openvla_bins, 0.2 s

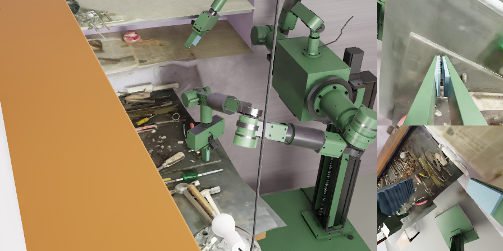R 13 -349 2130, -55 75 37, 31 -23 92, 86. L 65 120 1919, 1 82 57, -72 41 -57, 4. Camera 1220, 0 -82 -58

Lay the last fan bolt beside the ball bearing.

128 128 128 128 128 128 253 128 131 129 127 128 128 62
